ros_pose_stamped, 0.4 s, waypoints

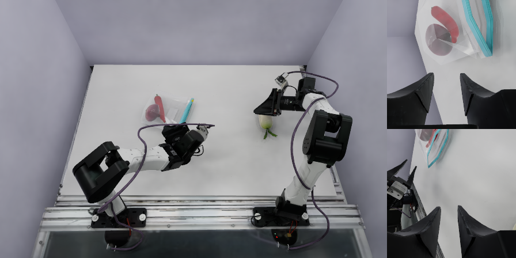R 399 -244 139, 33 88 -35, 34 -45 -82, 25. L 319 121 108, 89 14 -42, -35 -39 -86, 39. Camera -170 29 967, 50 -1 -86, -1 -100 0
right_pose: {position: {x: 0.3993, y: -0.2436, z: 0.1392}, orientation: {x: -0.818, y: -0.057, z: -0.239, w: 0.520}}
right_gripper: {position: 0.0254}
left_pose: {position: {x: 0.3195, y: 0.1212, z: 0.1078}, orientation: {x: -0.724, y: 0.434, z: -0.411, w: 0.345}}
left_gripper: {position: 0.0391}

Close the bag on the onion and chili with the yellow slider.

right_pose: {position: {x: 0.4350, y: -0.1995, z: 0.1314}, orientation: {x: -0.813, y: 0.016, z: -0.136, w: 0.565}}
right_gripper: {position: 0.0262}
left_pose: {position: {x: 0.3053, y: 0.1126, z: 0.1161}, orientation: {x: -0.657, y: 0.417, z: -0.447, w: 0.442}}
left_gripper: {position: 0.0383}
